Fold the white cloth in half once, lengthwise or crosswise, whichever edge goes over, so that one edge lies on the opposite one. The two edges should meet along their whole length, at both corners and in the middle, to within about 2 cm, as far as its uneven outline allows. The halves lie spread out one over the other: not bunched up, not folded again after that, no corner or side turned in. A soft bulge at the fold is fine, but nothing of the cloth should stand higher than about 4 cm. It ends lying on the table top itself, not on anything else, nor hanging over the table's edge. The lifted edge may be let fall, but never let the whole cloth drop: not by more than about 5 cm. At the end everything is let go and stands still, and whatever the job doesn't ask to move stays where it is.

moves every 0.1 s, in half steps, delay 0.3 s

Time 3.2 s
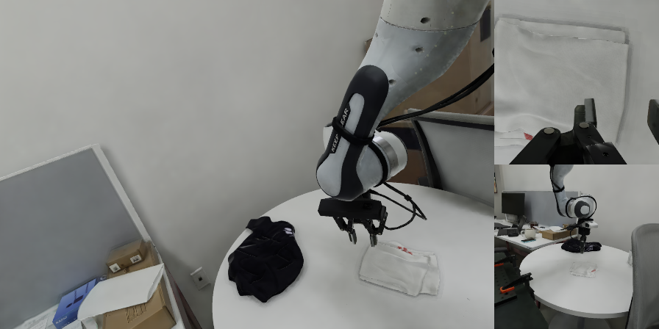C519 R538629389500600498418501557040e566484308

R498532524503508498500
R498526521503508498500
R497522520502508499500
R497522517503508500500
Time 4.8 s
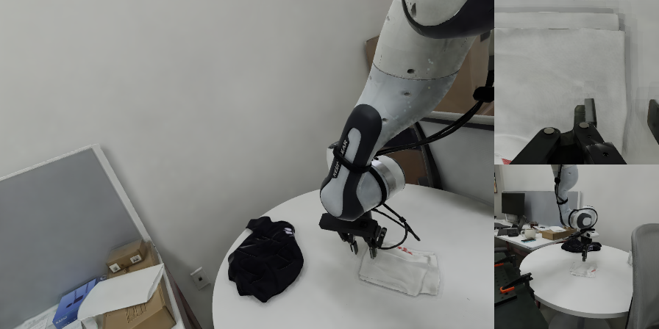C519 R538642394500600500423500564040e564496315

hold
hold
hold
R500504500
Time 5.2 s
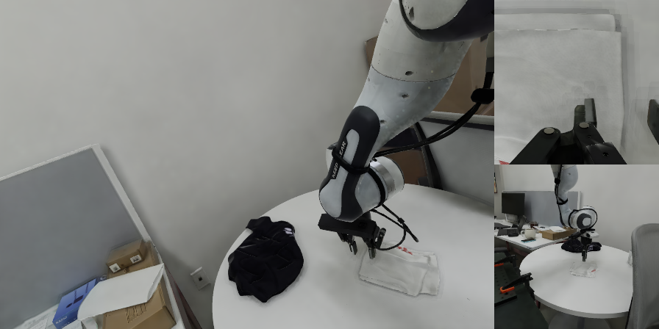C519 R538643394500600500424500565040e564497315

R500510503
R499514506
R498518507
R499520508
R499520508
R499518508
R499518506
R498518504
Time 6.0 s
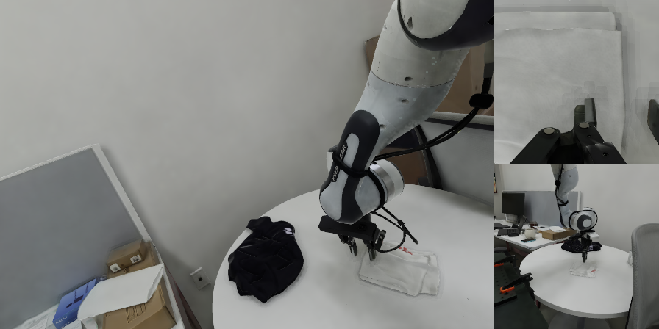C519 R538645395500600500424500565040e564499316

R500518503
R500516503
R500516503
R500520503
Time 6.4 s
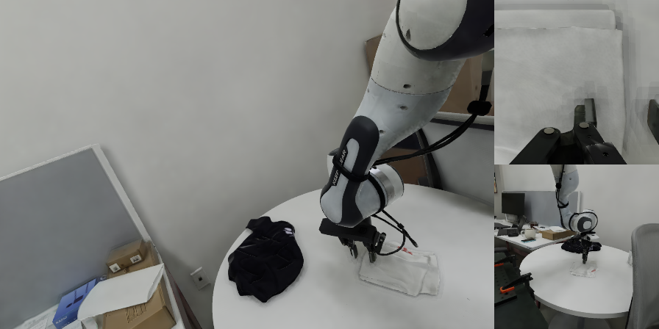C519 R538648395499600500424500565040e564501317

R500526503
R500500500
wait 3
R500500500500500500460
R500498500500500500460
R499498498500500500463
R498500497500500500472
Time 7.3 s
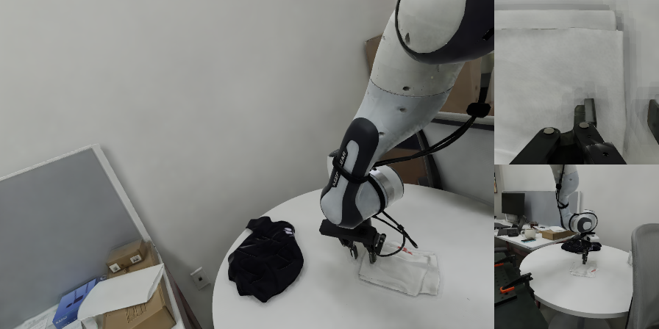C519 R538648395500600500424500565039e563501317

R497502492498500501480
R500504493497500500490
R500502493498500501491
R500502493497500500491
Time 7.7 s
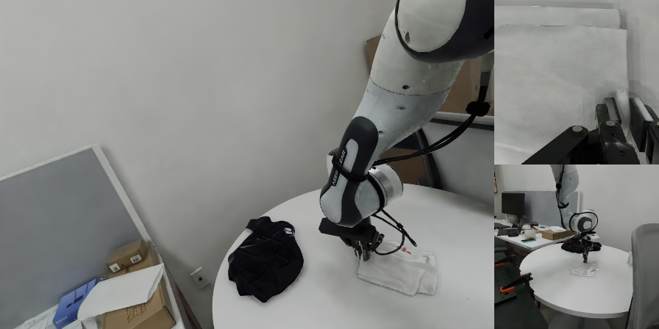C519 R537647396500600500424499565011e563501317

R501502494498500501491
R501502494
R501502494
R501502494
R501502494
R501502494
R501502494
R501502494
R501500494
R501500494
R507482490502496503491
R514464482506494505491
R529430472512496513491
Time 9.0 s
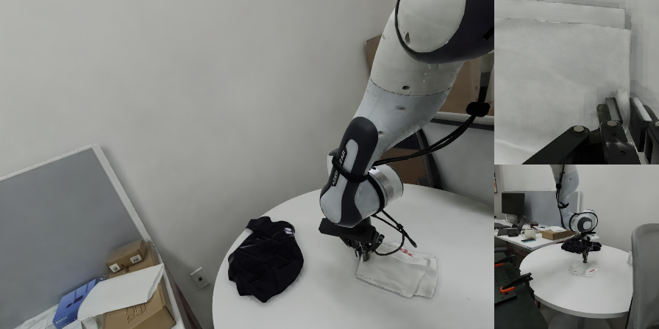C519 R537647396499600500425499566010e564501317

R540396463520496520491
R551368458523498525491
R560352449526498526491
R570356437526498526491
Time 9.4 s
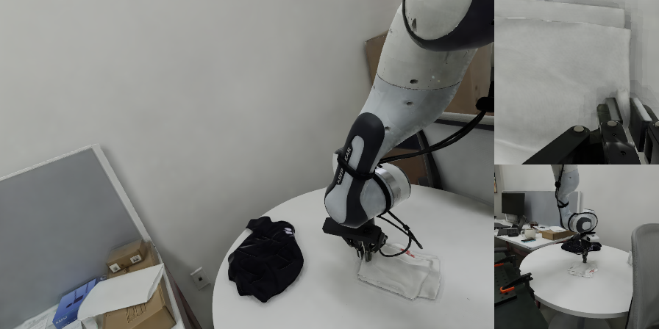C519 R539646394495600503424494565010e567497316

R577366426528496524491
R581398421525496521491
R584428422524498520491
R574452431521498515491
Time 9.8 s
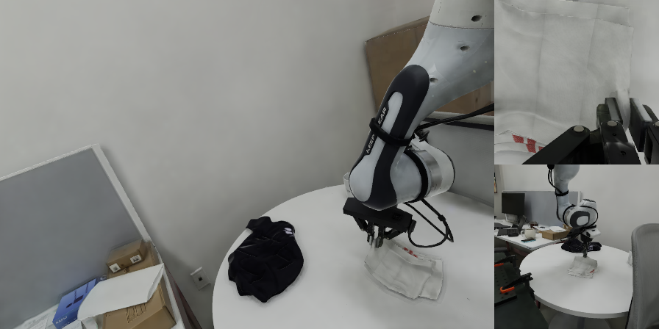C519 R546630389480597514427476564010e583484309

R565484440521498515491
R560508449521498515491
R549522459521498515491
R542542469518498511491
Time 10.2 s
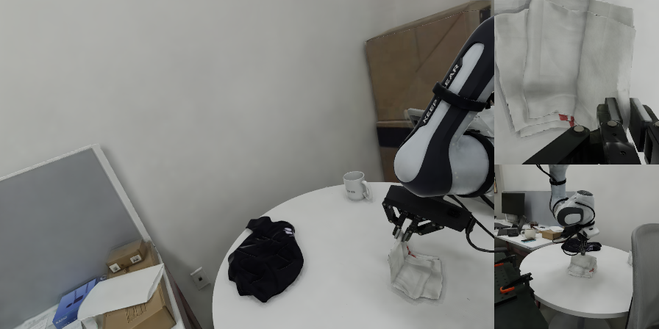C519 R558621378469592523430461560010e603477300

R535548480513498508491
R527548490511498505491
R520538497508498501491
R520532503509498499491
